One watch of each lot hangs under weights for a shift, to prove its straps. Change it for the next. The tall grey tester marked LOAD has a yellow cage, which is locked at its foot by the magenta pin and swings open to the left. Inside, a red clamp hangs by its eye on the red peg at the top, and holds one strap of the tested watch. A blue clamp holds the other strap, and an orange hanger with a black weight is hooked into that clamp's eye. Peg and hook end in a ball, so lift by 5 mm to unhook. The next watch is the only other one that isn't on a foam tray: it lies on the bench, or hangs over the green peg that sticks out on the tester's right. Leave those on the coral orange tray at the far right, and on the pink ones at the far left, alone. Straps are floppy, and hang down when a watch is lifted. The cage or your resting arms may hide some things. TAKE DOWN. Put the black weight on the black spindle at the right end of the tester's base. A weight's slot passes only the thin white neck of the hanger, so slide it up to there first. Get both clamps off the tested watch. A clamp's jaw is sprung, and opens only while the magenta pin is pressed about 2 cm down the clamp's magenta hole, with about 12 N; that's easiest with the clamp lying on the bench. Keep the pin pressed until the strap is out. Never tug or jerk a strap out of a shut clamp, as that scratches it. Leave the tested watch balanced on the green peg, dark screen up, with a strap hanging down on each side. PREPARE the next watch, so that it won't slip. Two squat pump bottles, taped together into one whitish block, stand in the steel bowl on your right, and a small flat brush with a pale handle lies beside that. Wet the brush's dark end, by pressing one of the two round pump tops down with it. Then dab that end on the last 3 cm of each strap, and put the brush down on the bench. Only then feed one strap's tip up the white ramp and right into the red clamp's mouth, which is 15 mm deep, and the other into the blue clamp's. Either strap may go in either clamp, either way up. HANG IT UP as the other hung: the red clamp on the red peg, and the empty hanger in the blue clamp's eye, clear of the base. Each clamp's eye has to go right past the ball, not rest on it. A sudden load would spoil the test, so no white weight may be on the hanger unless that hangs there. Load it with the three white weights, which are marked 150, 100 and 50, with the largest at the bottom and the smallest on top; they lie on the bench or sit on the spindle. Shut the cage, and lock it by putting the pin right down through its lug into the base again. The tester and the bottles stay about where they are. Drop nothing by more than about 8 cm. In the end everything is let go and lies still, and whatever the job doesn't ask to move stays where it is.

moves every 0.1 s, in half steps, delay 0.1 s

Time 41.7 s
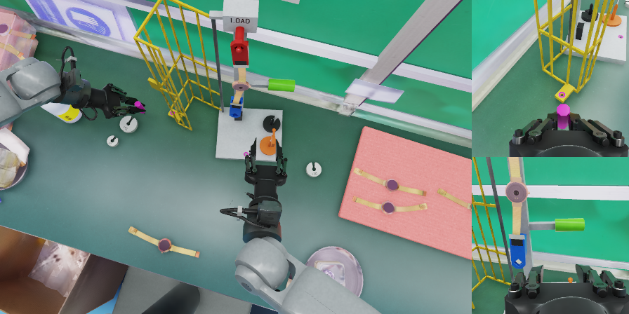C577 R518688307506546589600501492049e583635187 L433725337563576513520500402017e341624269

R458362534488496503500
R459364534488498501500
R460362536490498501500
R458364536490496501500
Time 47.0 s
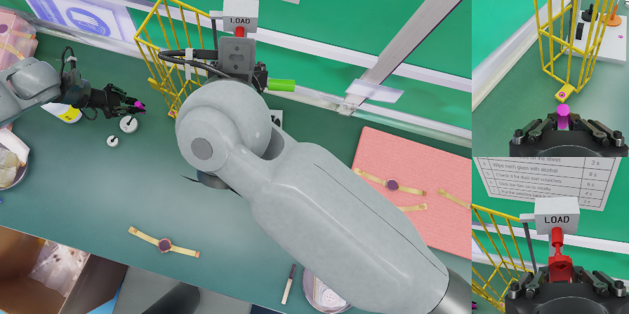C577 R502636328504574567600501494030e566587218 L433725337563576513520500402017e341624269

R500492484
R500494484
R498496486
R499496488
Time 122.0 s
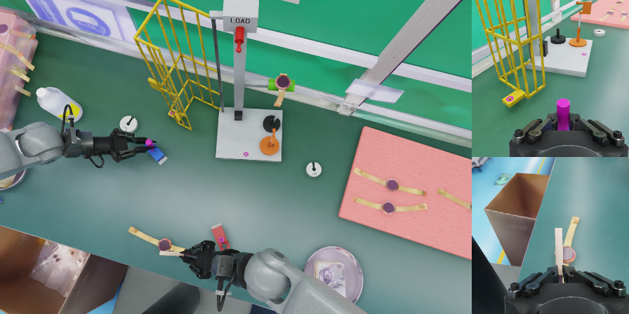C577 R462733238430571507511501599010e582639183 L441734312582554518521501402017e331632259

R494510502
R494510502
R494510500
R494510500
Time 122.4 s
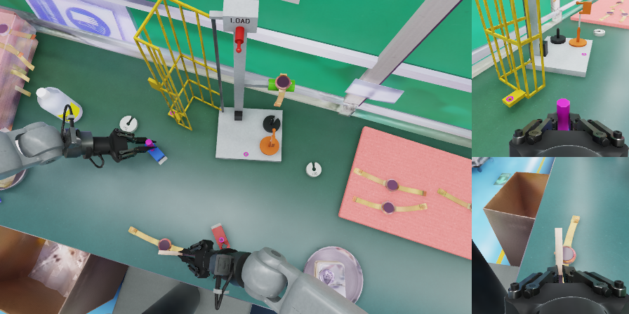C577 R460735238430571507511501599010e582641184 L441734312582554518521501402017e331632259

R496506501
hold
hold
hold
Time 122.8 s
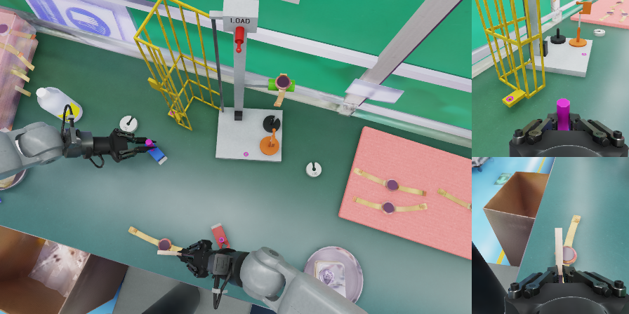C577 R460736238430571507511501599010e581642185 L441734312582554518521501402017e331632259

hold
R500504500
R500508500
R499510498
R498508499
R498508499
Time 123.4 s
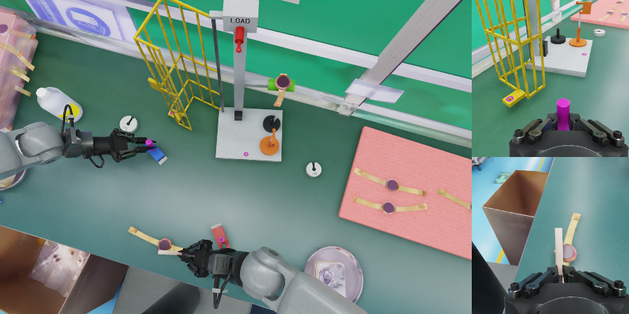C577 R460737238431572507511501599010e581642186 L441734312582554518521501402017e331632259

R500508500
R500508500
R500510500
R500500500
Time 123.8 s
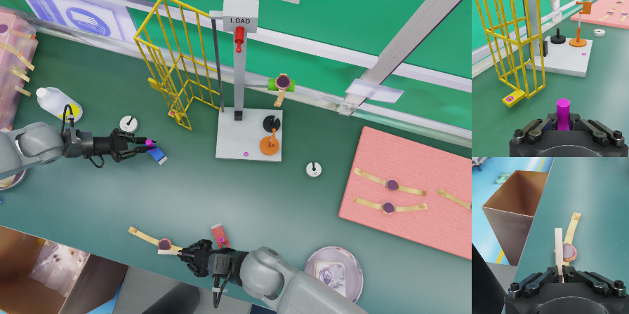C577 R459738238430571507511501599010e581643186 L441734312582554518521501402017e331632259

R500500500
hold
hold
R481466505500496500491
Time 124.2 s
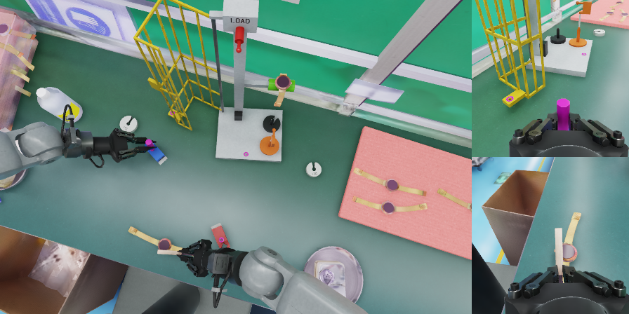C577 R459739238430571507511501599010e581643186 L441734312582554518521501402017e331632259

R461432511500492500491
R435440522503486503491
R426474524505482503491
R421496522502482501491
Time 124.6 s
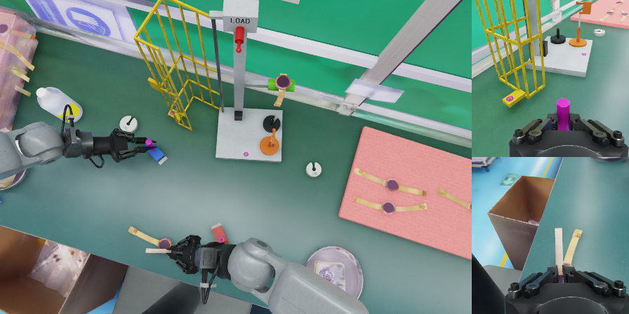C577 R451731240430572502505501600010e579644193 L441734312582554518521501402017e331632259

R443494518501488502491
R443494518501488502491
R435498520502486501491
R421496522502484501491
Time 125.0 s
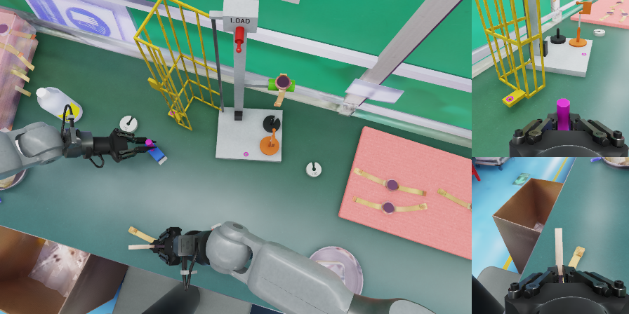C577 R440731243430572496495501600010e572650207 L441734312582554518521501402017e331632259

R442496516501488502491e460506565
R443494518501488502491e456502566
R443500518502486499491
R438496515502486499491
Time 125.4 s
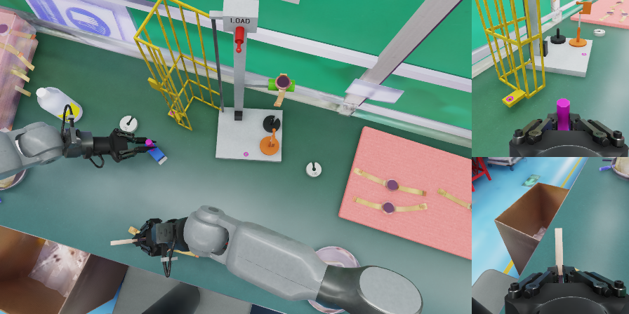C577 R428731247431571490487501599010e563652220 L441734312582554518521501402017e331632259

R447496512500488500491
R463496510501492502491
R474506509
R481512505501496502491
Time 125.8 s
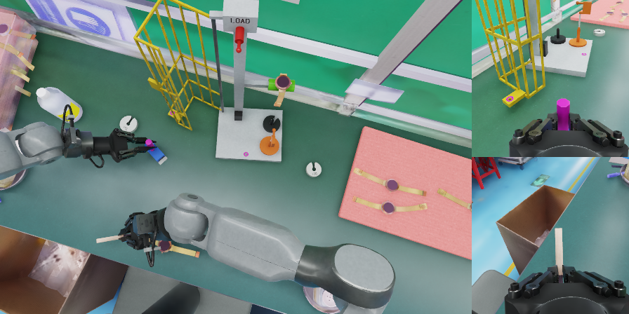C577 R420731249432572485480501598010e556654228 L441734312582554518521501402017e331632259

R484514502e481496522
R488514501e484494519
R490512503500496500491
R490508503
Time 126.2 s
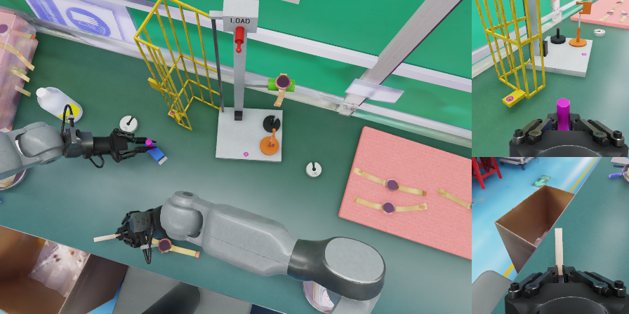C577 R416734249431571484478501598010e552654231 L441734312582554518521501402017e331632259

R492508502
R492506500
R492508500500498500491
R494506500
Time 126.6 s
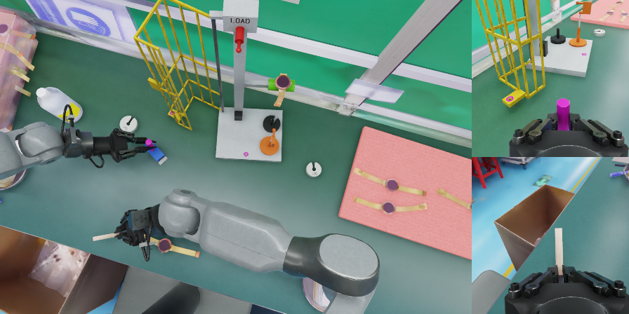C577 R415736250432571483477501597010e550654232 L441734312582554518521501402017e331632259

R496502499
hold
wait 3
R499504498
R501510498499498498491
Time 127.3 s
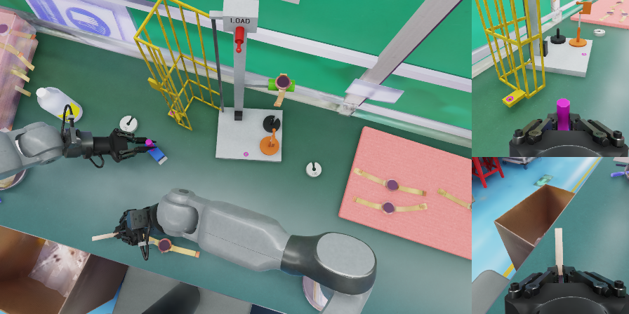C577 R414736250432571483477501597010e549655233 L441734312582554518521501402017e331632259

R501510498
R500508500
R500508500
R500510500
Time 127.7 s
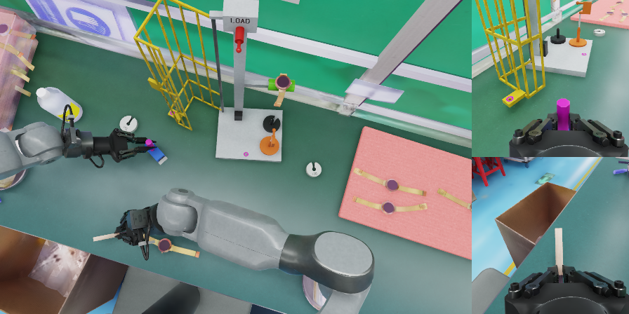C577 R415738250432572482476501597009e549655233 L441734312582554518521501402017e331632259

R499510498
R500500500
R500500500
hold
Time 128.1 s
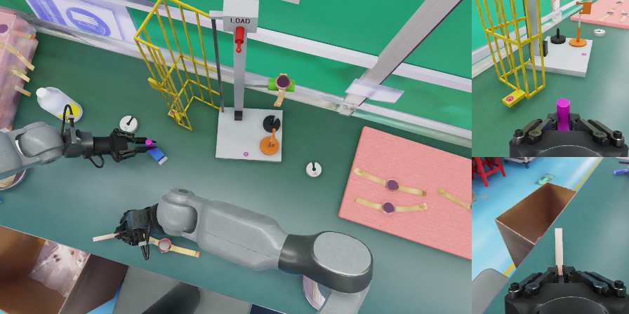C577 R414739250432571482476501597009e549656233 L441734312582554518521501402017e331632259

hold
R520464497501498498491
R539426491504496493491
R559436494508494490491
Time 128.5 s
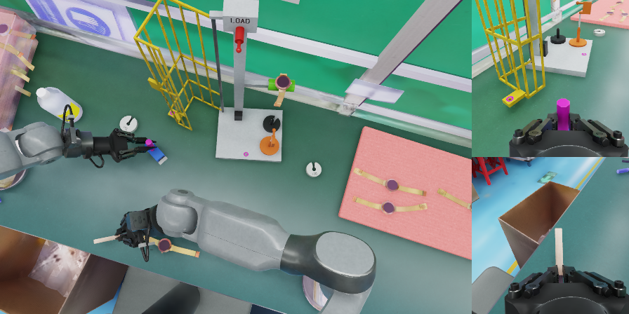C577 R416735248434573481475502597009e550653233 L441734312582554518521501402017e331632259

R569468496509494489491
R577490494506494486491
R556494493504496491491e528452495
R555492495506496490491e525450493
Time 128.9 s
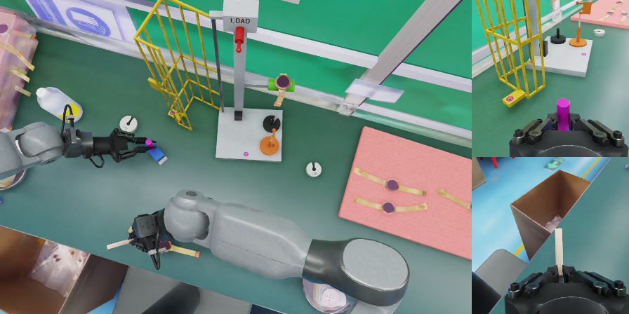C577 R428729246440578481470500595009e557644231 L441734312582554518521501402017e331632259

R567492488506494486491
R576490490508494485491
R554492494506496490491
R556496493506496490491
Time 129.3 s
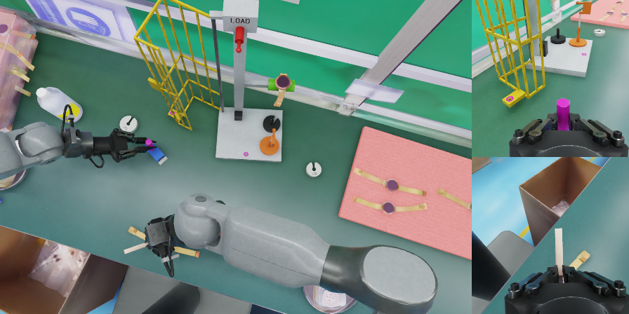C577 R441727244448584483466498594009e563634229 L441734312582554518521501402017e331632259

R565496488507494488491e524450481
R575496488506494486491e527444478
R554496494506496490491
R554500494506496490491
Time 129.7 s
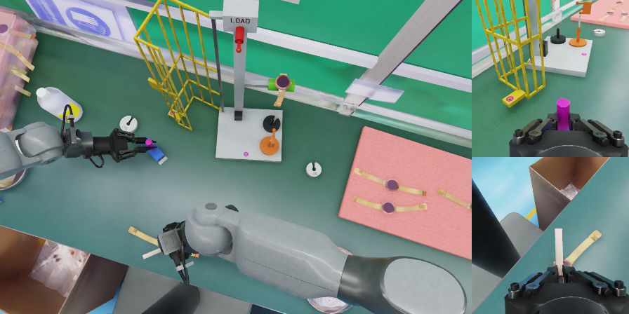C577 R453727242456589484462498592009e568626225 L441734312582554518521501402017e331632259

R565504488505494488491
R573506486506494486491
R552504492506496490491
R551506488504496491491
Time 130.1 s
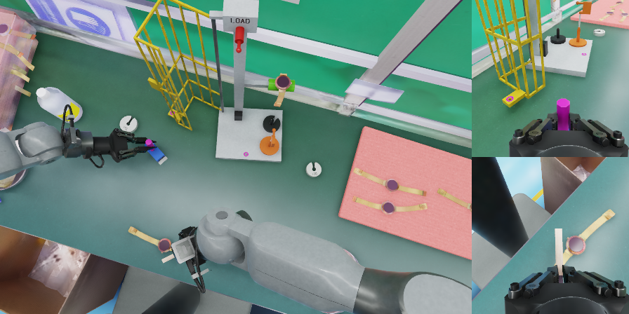C577 R464728240464592486458497591009e571622221 L441734312582554518521501402017e331632259

R563512489505494488491e515468477
R572516484506494486491e517466472
R552510492506496490491
R549510489504496491491
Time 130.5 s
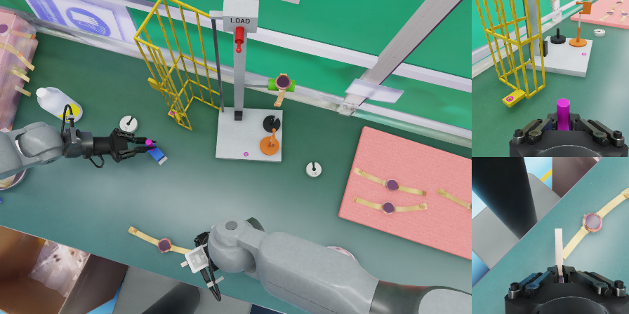C577 R477731237473596488453498588009e574616216 L441734312582554518521501402017e331632259

R561516488505494488491
R566520484505494488491
R549514489504496491491
R541510489502498493491
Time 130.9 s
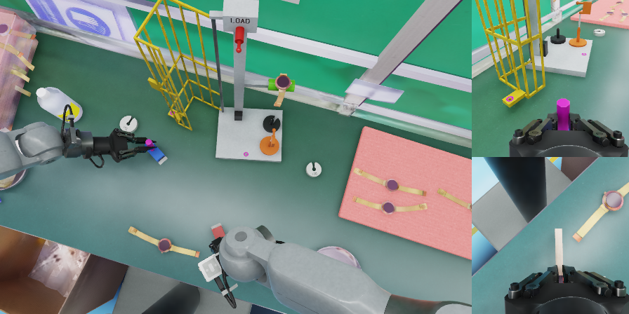C577 R488735235481598491449498586009e577614211 L441734312582554518521501402017e331632259

R537508492504496493491
R535510491502498493491
R527508493501498496491
R523506494501498496491
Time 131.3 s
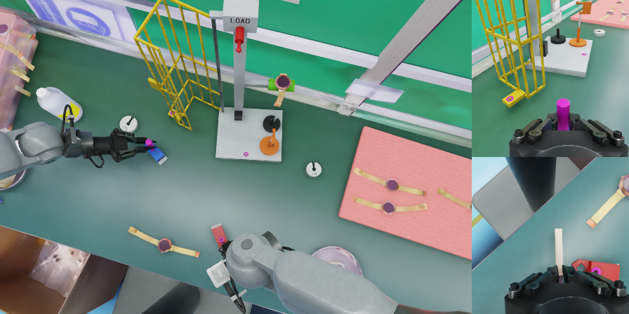C577 R495737233487599492447499585009e578613208 L441734312582554518521501402017e331632259

R520504497
R515502496501500498491
R514502496
R510502497501498498491
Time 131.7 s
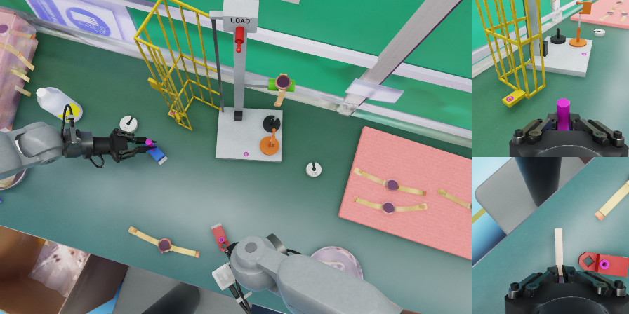C577 R499738232489599493447500585009e579612206 L441734312582554518521501402017e331632259

R510502497
R510502497
R508500498502500499491
R506500498
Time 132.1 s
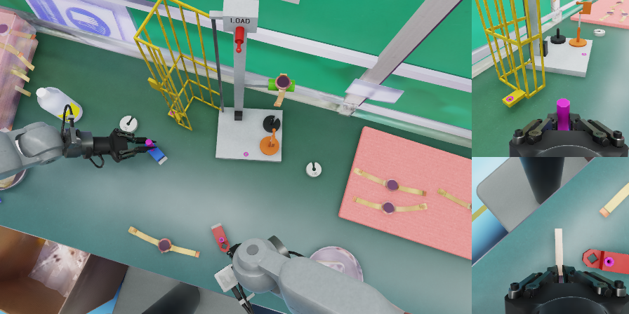C577 R501739232490599493446500584009e579612206 L441734312582554518521501402017e331632259

hold
hold
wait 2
R506508500501500498491
R512518499
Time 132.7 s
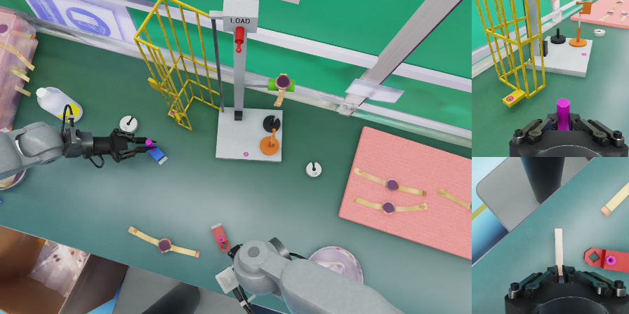C577 R502739232491599495446499584009e579612205 L441734312582554518521501402017e331632259

R511520493499498498491
R511518493
R507514496499500498491
R508512498
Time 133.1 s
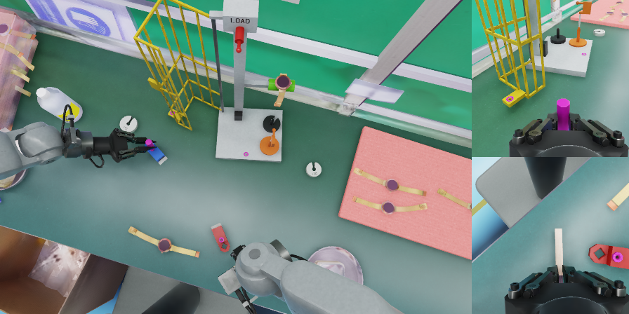C577 R504742231492600495445500584009e579613205 L441734312582554518521501402017e331632259

R506512498499498498491
R507512496
R505510496499500498491
R505508496
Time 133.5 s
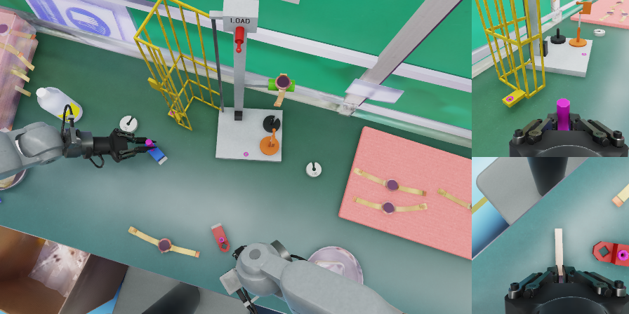C577 R505744231493600495445500584009e579614205 L441734312582554518521501402017e331632259

R502506499
hold
hold
hold
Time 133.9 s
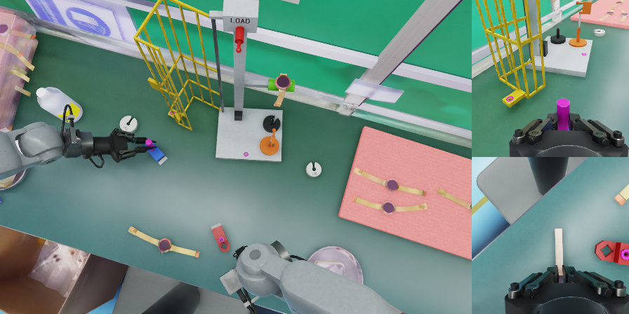C577 R506745231494600495445501584009e579614205 L441734312582554518521501402017e331632259

hold
R500500500502498499540
R500500500502498499540
R499500496500500500540
R499500498500500500520
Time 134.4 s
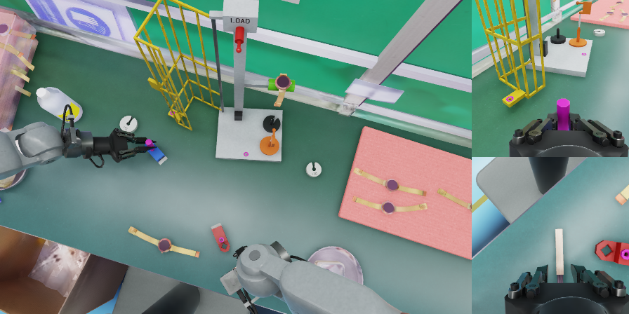C577 R506745231494600496445500583042e579614206 L441734312582554518521501402017e331632259

R500500500500500500507
hold
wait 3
R490466503497500503500
R479432506496502507500
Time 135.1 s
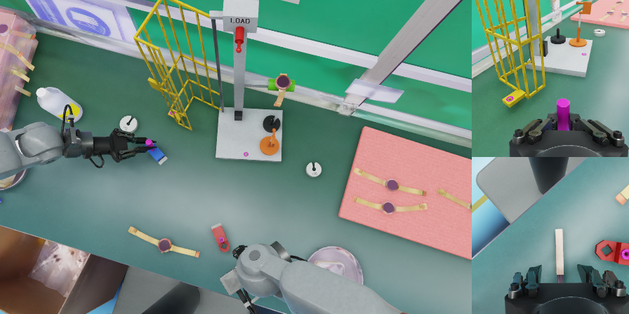C577 R506744230494600494445501584055e579614206 L441734312582554518521501402017e331632259

R456446529496502516500
R439478535491504521500
R448498531490504517500
R445502527490502517500
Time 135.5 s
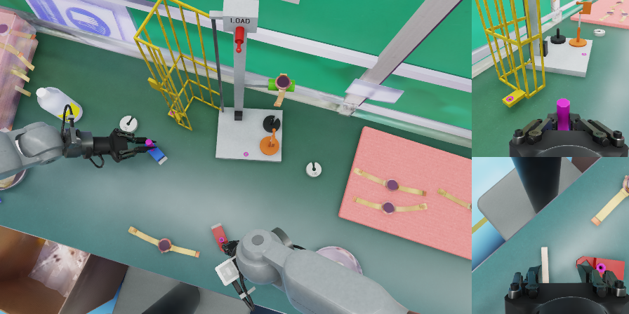C577 R496736233482598488447500585055e579612206 L441734312582554518521501402017e331632259

R437502528487504522500
R445502527491504519500
R447502527490502517500
R435500526487502522500
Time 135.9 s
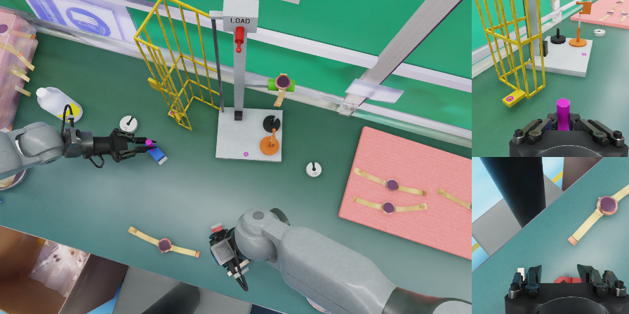C577 R485736238468593481449500586055e576616212 L441734312582554518521501402017e331632259

R445502527488504518500
R445504525488504518500
R440502525489502520500
R447502525490502517500
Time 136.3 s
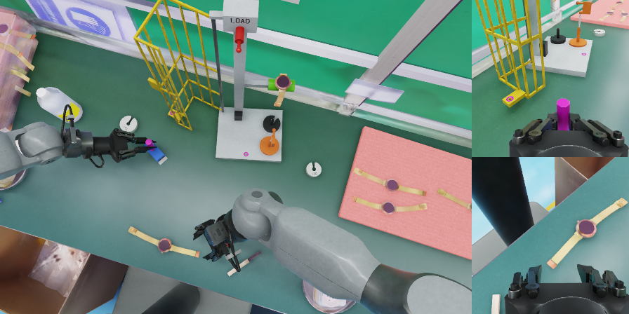C577 R474736241456586475451501587055e573620218 L441734312582554518521501402017e331632259

R469502515494502510500
R475502513496502507500
R472500512494502510500
R473500514494500510500
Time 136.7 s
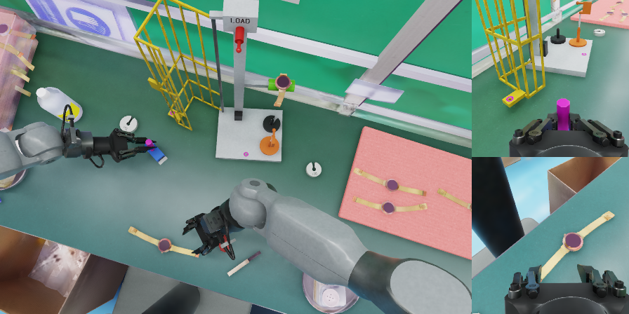C577 R465736245447580470452501588055e569625223 L441734312582554518521501402017e331632259

R478500510496500507500
R480500510498502507500
R483500507497502505500
R488500508497500505500
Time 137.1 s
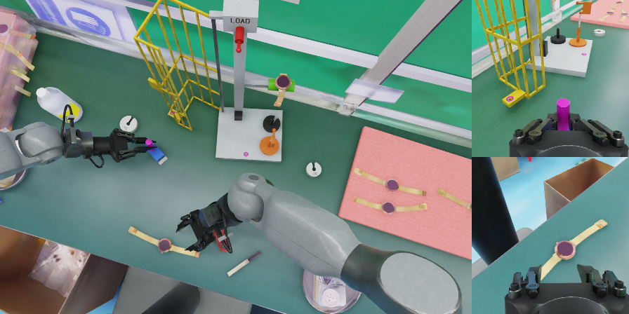C577 R461736247443576469453501588055e567628225 L441734312582554518521501402017e331632259

R488500508
R489500507499500502500
R487498506497502505500
R489500507
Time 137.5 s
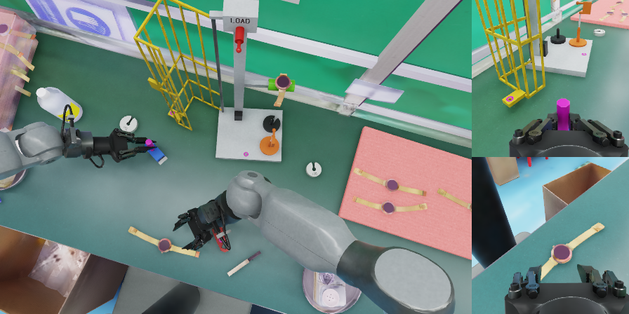C577 R459736247441574467453501588055e566629227 L441734312582554518521501402017e331632259

R495502504
R497498503
R499498502
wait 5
R482514495
R468526488
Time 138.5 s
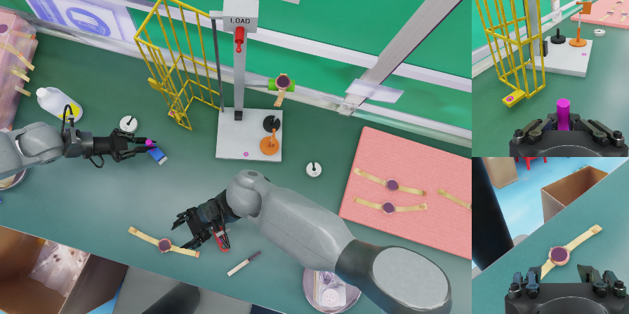C577 R458736248440573468454501589055e566630227 L441734312582554518521501402017e331632259

R471524483
R477522484
R482522488
R484522486
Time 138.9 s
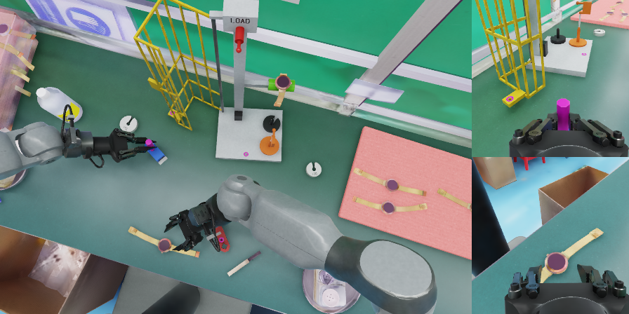C577 R452740246439573468454501589055e563633229 L441734312582554518521501402017e331632259

R491516490
R494514491
R494514493
R494514493
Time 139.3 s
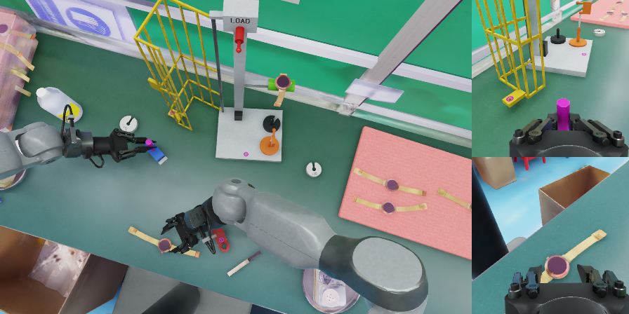C577 R449743245439573468453501589055e561636231 L441734312582554518521501402017e331632259

R496512493
R496512495
R496512493
R496512495
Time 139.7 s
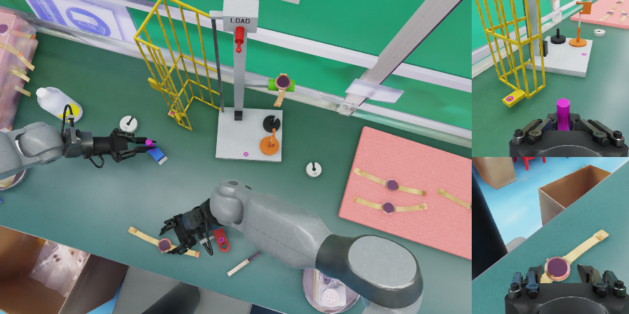C577 R448744244439573468453501589055e560637231 L441734312582554518521501402017e331632259

R499508496
R501504498
R503504497
R503504497
hold
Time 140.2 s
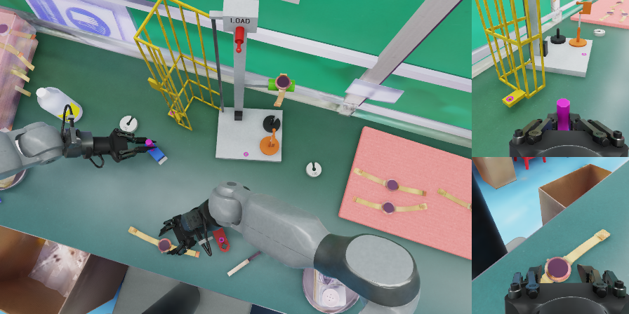C577 R447745243440573467453501588055e560637231 L441734312582554518521501402017e331632259

hold
hold
R500500500500498500460
R500500500500498500460
R498500501500500500460
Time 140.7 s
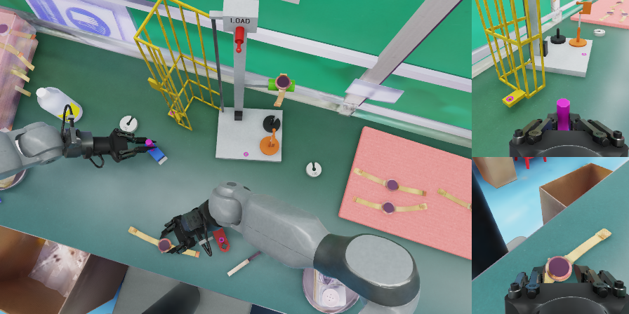C577 R448746243440573467453501588041e560637232 L441734312582554518521501402017e331632259

R500500500500500500464
R500500500500500500464
R500500500500500500464
R506492521500510500490
R511484541500522500490
